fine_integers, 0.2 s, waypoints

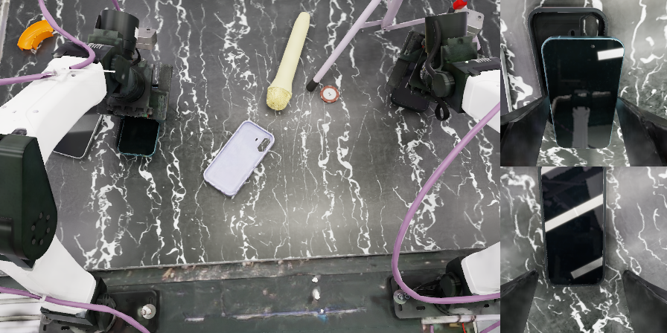R 389 -313 55, 56 -28 -78, -44 -90 0, 89. L 366 232 45, 32 -5 -95, -16 -99 0, 71. Camera -5 35 798, 32 -1 -95, -5 -100 -1
38920,-31326,5463,27549,-6366,9667,8935,36648,23229,4477,30661,-2446,5054,7148

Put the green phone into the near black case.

38920,-31326,5463,27549,-6366,9667,9020,37791,23965,4432,30432,-2247,5021,3075
